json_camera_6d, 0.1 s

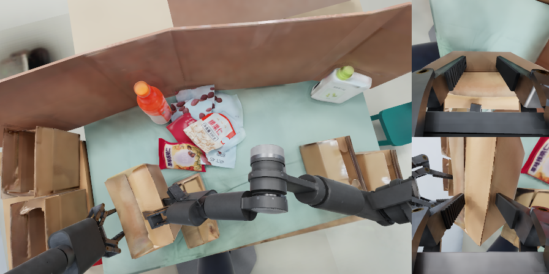R -131 190 549, -68 25 69, 62 -29 73, 56. L -232 227 557, 11 8 99, -39 -91 11, 55. Camera 868, 0 -12 -99
{"right": {"position": [-0.131, 0.190, 0.549], "rotation": [-0.382, -0.923, -0.036, 0.624, -0.287, 0.727], "gripper": 0.056}, "left": {"position": [-0.232, 0.227, 0.557], "rotation": [-0.913, 0.401, 0.069, -0.392, -0.913, 0.112], "gripper": 0.055}}

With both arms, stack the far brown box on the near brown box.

{"right": {"position": [-0.119, 0.196, 0.548], "rotation": [-0.375, -0.926, -0.037, 0.626, -0.283, 0.726], "gripper": 0.054}, "left": {"position": [-0.216, 0.231, 0.555], "rotation": [-0.914, 0.398, 0.077, -0.388, -0.915, 0.113], "gripper": 0.055}}
